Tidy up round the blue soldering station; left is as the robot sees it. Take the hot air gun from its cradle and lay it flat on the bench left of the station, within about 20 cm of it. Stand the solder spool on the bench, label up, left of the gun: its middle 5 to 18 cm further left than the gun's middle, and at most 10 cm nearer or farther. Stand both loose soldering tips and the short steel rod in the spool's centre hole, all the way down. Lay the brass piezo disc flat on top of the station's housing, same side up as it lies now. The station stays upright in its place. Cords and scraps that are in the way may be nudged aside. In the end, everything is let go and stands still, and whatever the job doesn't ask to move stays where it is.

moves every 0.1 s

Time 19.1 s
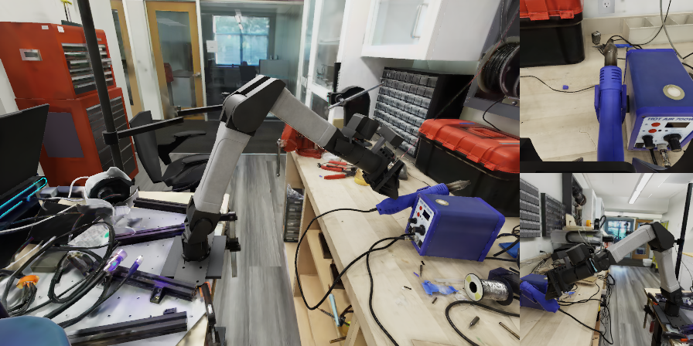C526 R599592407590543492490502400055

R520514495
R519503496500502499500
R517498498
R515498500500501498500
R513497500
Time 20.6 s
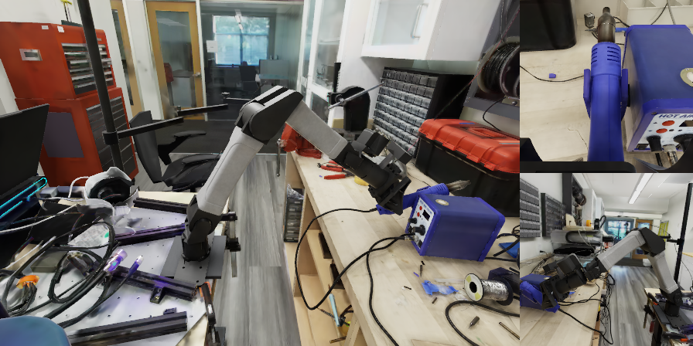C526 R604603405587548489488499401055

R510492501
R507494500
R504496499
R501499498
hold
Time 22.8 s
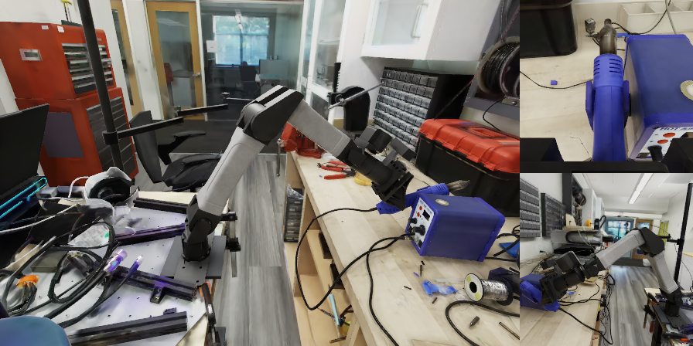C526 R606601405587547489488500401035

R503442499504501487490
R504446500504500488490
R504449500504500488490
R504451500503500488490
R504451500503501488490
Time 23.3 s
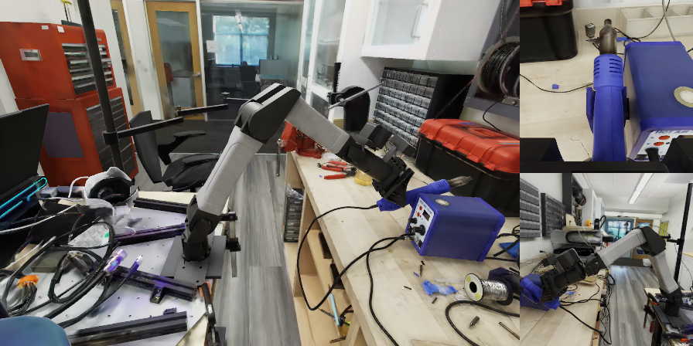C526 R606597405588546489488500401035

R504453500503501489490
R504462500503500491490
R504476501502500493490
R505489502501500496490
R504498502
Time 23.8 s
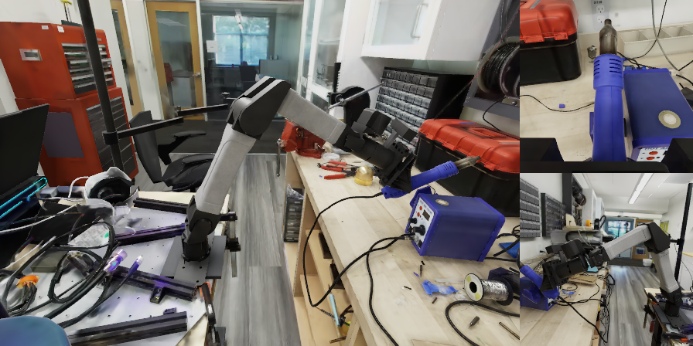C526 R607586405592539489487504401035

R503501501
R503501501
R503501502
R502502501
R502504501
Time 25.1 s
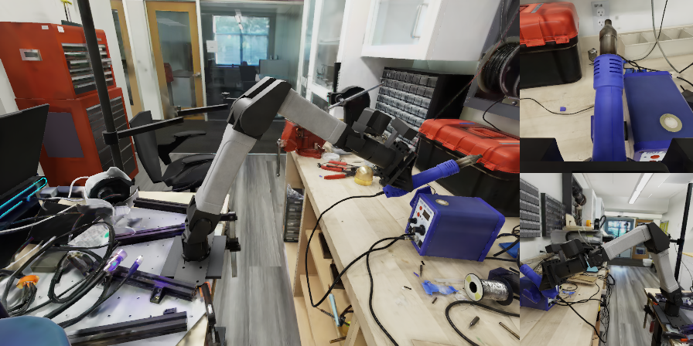C526 R608586405592537489487504401035

R499503500
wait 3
R495501507500495502490
R490501513500490504490
R482502524499483506490
R475503532499476509490
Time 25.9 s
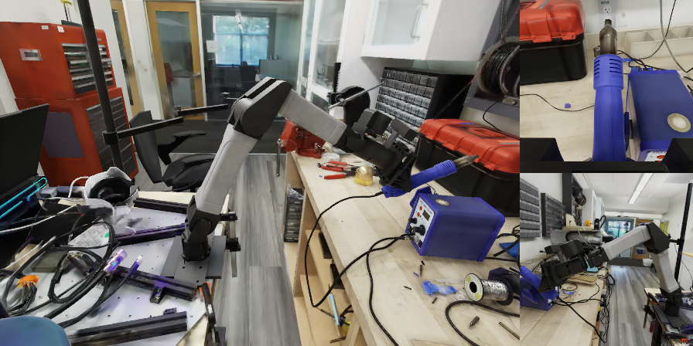C526 R607586407592538493491505401035

R467503537498472511490
R461502542498469512490
R458504540498471514490
R459508536498474516490
R463517525497481519490
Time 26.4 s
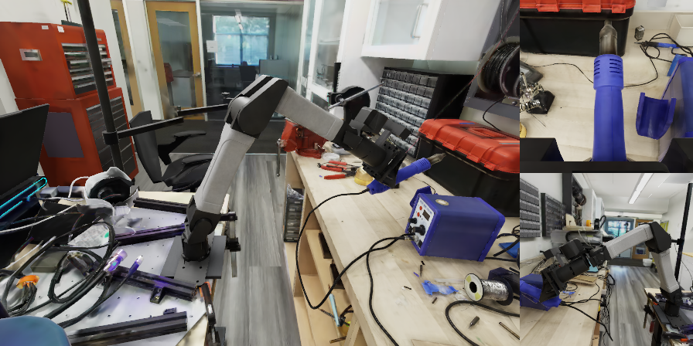C526 R599591419584551519519504402035

R469521516496486522490
R476522510496491522490
R479530508495493524490
R474544505494494527490
R470552502493495530490
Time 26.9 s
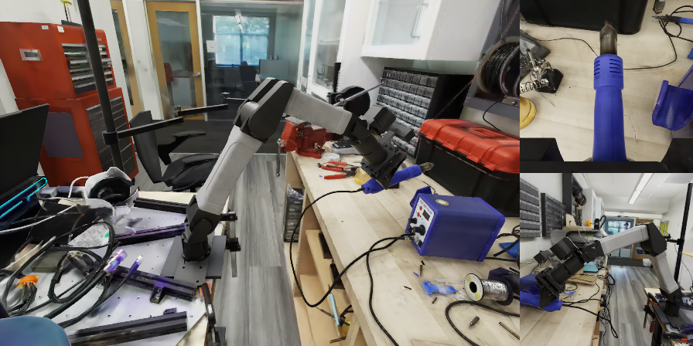C526 R596595421572566521524505403035

R469555500493495529490
R471553500494496526490
R473545499496497521490
R477537499497497517490
R480527500499497513490
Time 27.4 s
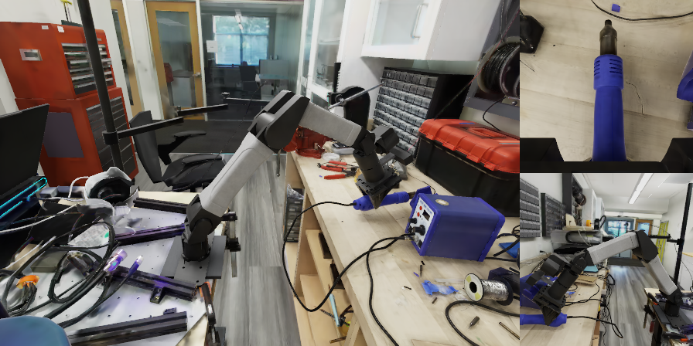C526 R592611420557581517524503403035

R484520501500498511490
R485515501500498509490
R486514502500498509490
R485512502500498508490
R485511501500498508490
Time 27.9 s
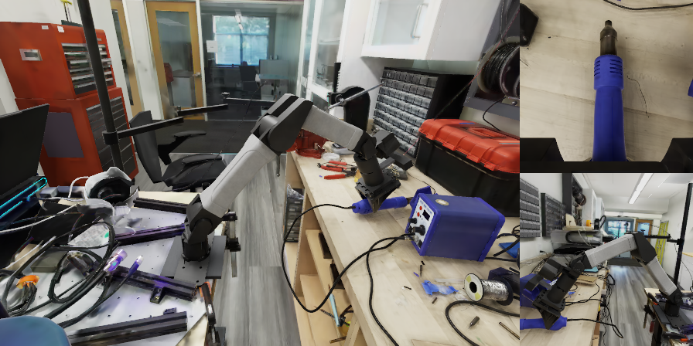C526 R592614420555582516524503403035

R485510501500498508490
R485510501500498508490
R485509501500498508490
R484510501500498508490
R485509500500498508490
R487509500500498507490
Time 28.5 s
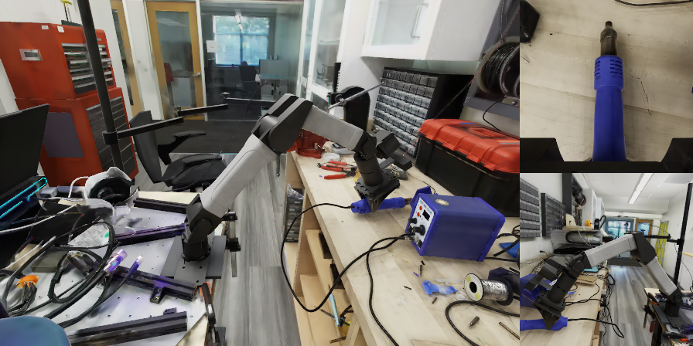C526 R590614421553583517525504403035

R489509499500499506490
R491508499499499504490
R493507499499500503490
R494507498499500503490
R494507498
R494507498
R494507498
R494507498
R494507498
R494507498
R495506498
R495506498
R495506498
R495506498
R495506498
R495506498
R495506498
R495506498499500502532
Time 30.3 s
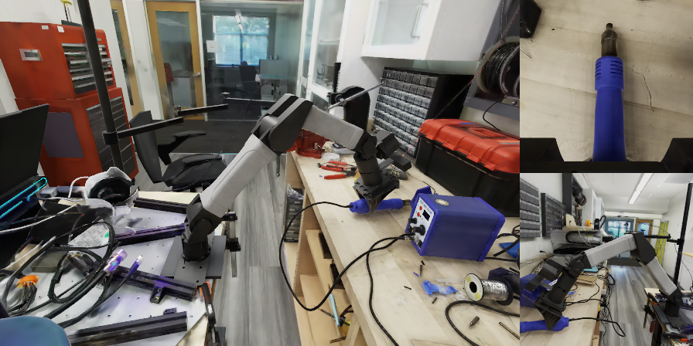C526 R589614421551584518526505404035

R495506498499500502532
R495506498499500502530
R505496501501500498510
R508494501501500496500
R508494501501500496500
R508494501501500496500
R508494501501501496500
R508494502501501496500
R508494501501501496500
R508494501501500496500
R508494501501500496500
R508494501501500496500
R508494501501501496500
R508494501501501496500
R510483502501501494500
R511472503502500492500
R504456500503500490500
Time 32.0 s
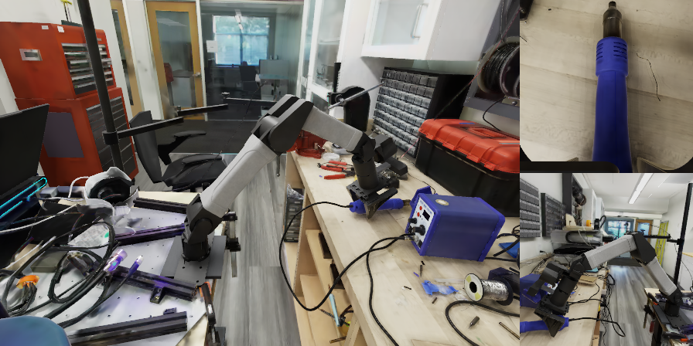C526 R585617421546587518527505404066

R498440498504500488500
R493429483504503485500
R499417472506505479500
R515420453506509473500
R530428436505513469500
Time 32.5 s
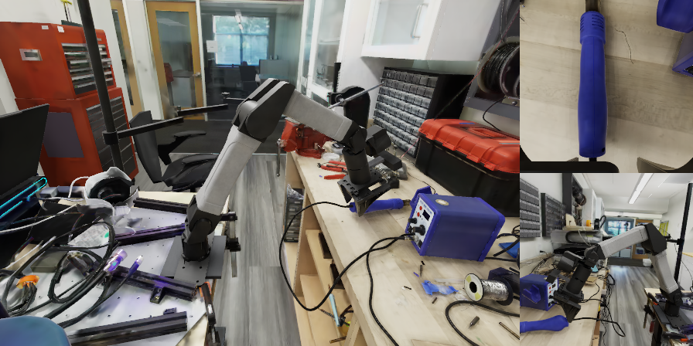C526 R574607409546587515521506402066

R544440428504514466500
R550447426502514465500
R554447429499513463506
R558442430497512461506
R560437429495511460500
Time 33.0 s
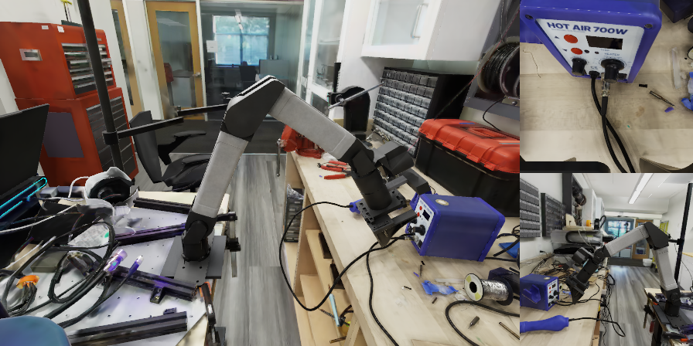C526 R580609378560580503500503400072

R561433426493511459500
R566435427492511460500
R570441429491510462500
R576453443491507467500
R580464453491504472500
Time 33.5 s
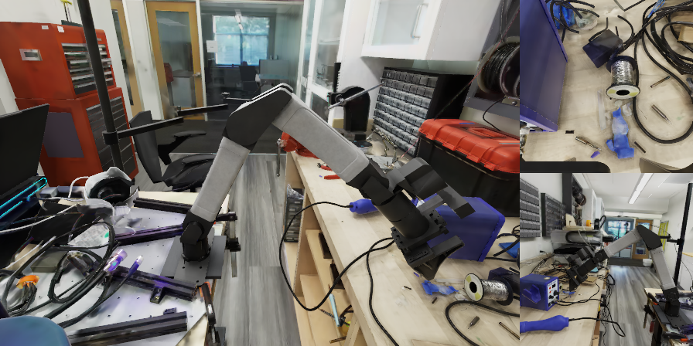C526 R595608352575566489486500401072

R571472468492502476500
R560473477493501479500
R547470484494500481500
R542468487495500482500
R537459489494500481500
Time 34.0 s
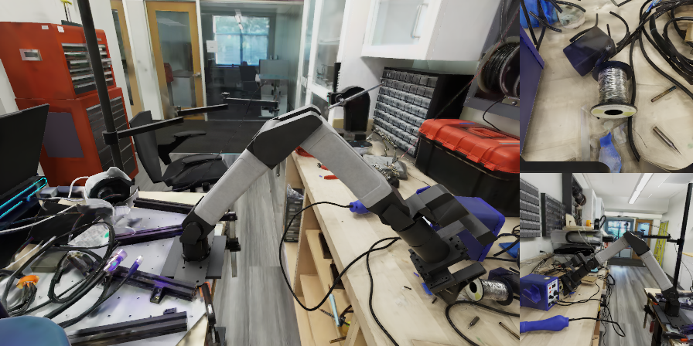C526 R604618348575565488485499401072

R535457490494500482500
R532457490495500482500
R532457490495500483500
R531457490495500483500
R531457490495500483500
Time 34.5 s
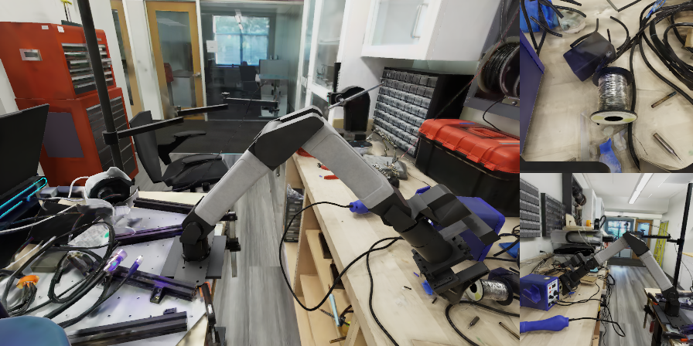C526 R606617347577563488485499401072

R528459491495501484500
R523465492496501486500
R516474494497501489500
R509482496498501493500
R505488497499501496500
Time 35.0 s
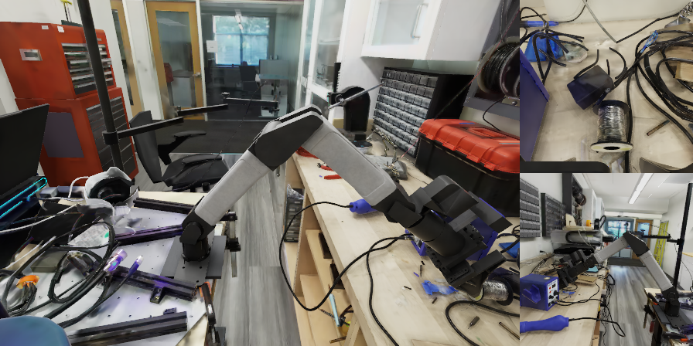C526 R613610346583553486486497401072

R502491498
R501493498
R500494498
R500494498
R500495499
R499495499
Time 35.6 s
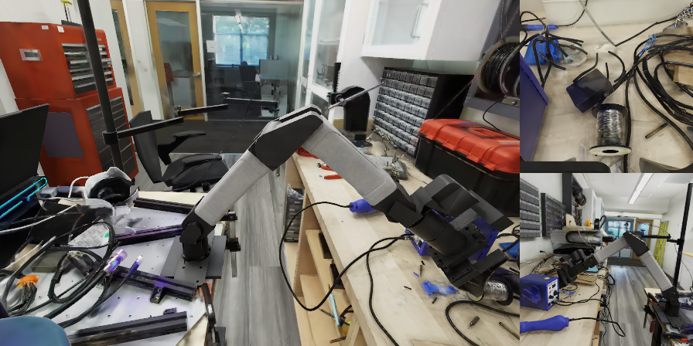C526 R613609346584552486485497401072

R499496500
R499496500
R499497500
R499497501
R499497501
R499498501
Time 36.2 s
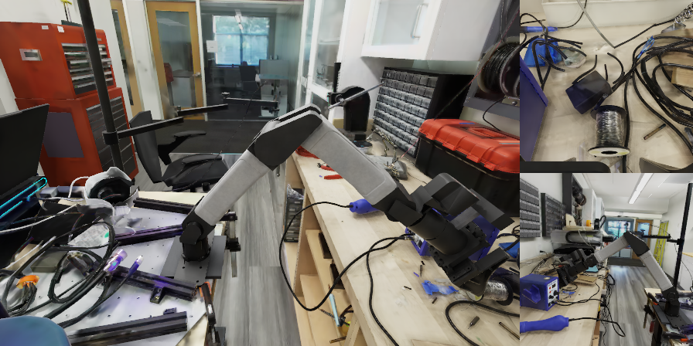C526 R613608345584552485485497401072

hold
R499502501
R499503501
R499503501
R500511500
R500518499500500503500
R501523498501500504500
R502526498501500504500
R502526498501500504500
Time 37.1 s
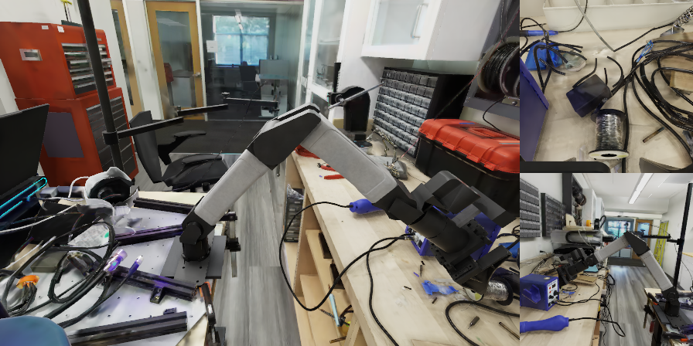C526 R614606345585551485485497401072

R503529498501500504500
R505531497501500504500
R506532497501500504500
R508530497501500504492
R508529497501500503492
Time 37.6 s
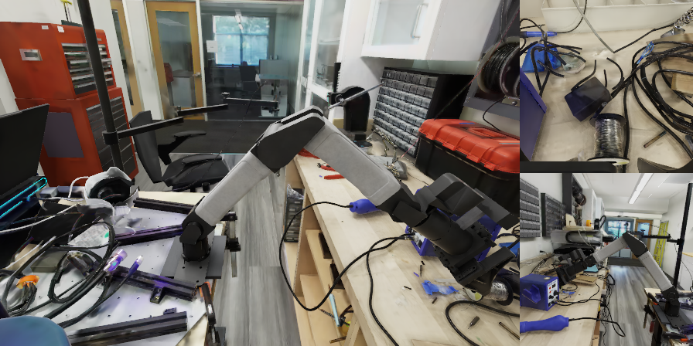C526 R616607345585550485484497401064

R508528498501500503500
R504529498501500504500
R502529499501500504500
R500529499501500505500
R500529499501500505500
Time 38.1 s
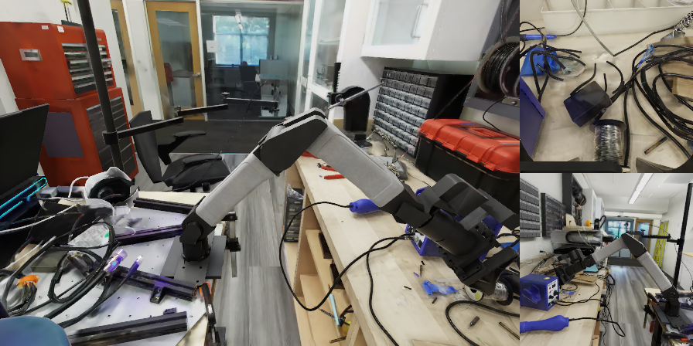C526 R618607344586549485484497401064

R500529499501500505500
R499530499501500505500
R498528500501500505500
R498519500501500503500
R499507500
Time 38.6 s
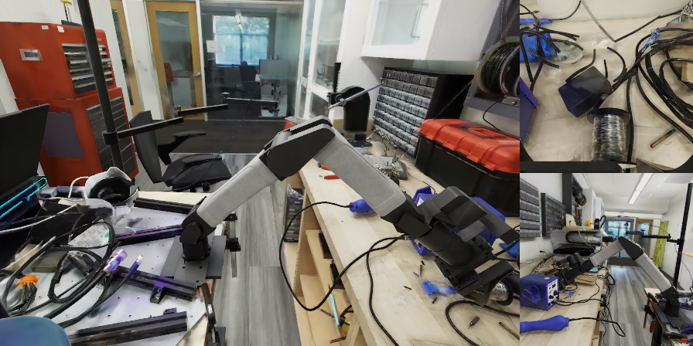C526 R618615344583553485485497401064

hold
R500497500
R500497500
R500497501
R500497501
R500497501
R500498500
R500498501
hold
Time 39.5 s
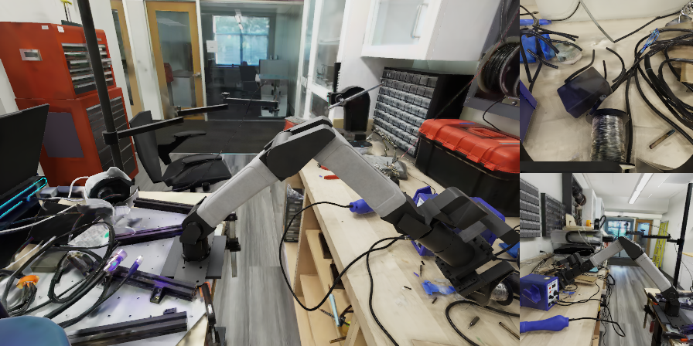C526 R618615344584553485484497401064

hold
hold
hold
hold
R500498500
